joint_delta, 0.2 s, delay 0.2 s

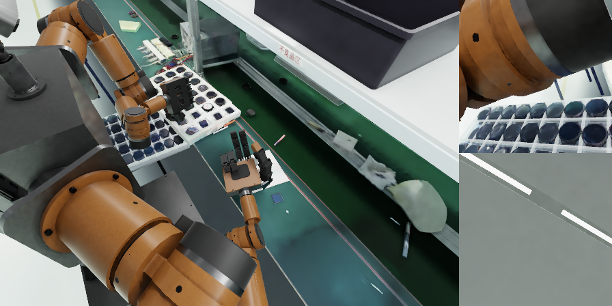R joints 98 -77 47 87 -8 8 14, 389 -164 220, 13 19 97, 23 -96 16, 70, tips -97 -70 152, -118 -143 154, -93 -161 152, -38 -90 42, -19 -109 34. L joints -111 -111 -29 81 -113 120 -14, 282 306 109, -42 72 -55, 73 63 27, 44, tips -93 73 149, -109 131 149, -73 135 149, -37 90 42, -19 109 35. Camera 70 -559 823, 32 51 -80, 84 -54 0

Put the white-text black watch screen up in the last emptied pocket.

R500500500500500500500499t500500500m499499500r500500500l500500500 L517507502478494485465498t500500500i500500500m500500500r500500500l500500500
